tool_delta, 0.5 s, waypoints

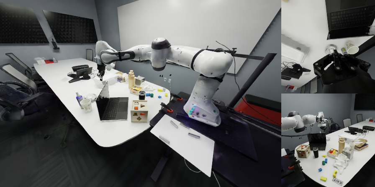R -392 349 793, -25 96 7, -5 5 -100, 0. Camera 610, 1 54 84, 100 -3 0

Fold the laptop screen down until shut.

R523536529495505497500
